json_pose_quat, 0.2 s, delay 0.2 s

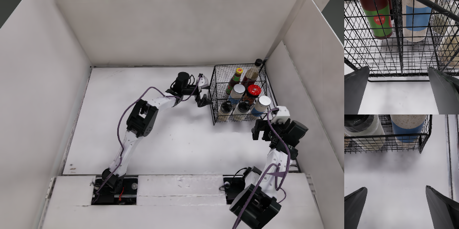R 228 -388 133, 83 2 -56, 2 -100 0, 91. L 455 -170 93, 4 -99 -15, -100 -4 -3, 92. Camera -147 33 940, 49 0 -87, -1 -100 -1
{"right": {"position": [0.228, -0.388, 0.133], "rotation": [0.005, -0.884, -0.009, -0.467], "gripper": 0.091}, "left": {"position": [0.455, -0.170, 0.093], "rotation": [0.443, 0.539, -0.533, 0.479], "gripper": 0.092}}

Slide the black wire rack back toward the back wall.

{"left": {"position": [0.435, -0.227, 0.102], "rotation": [0.471, 0.513, -0.545, 0.468]}}
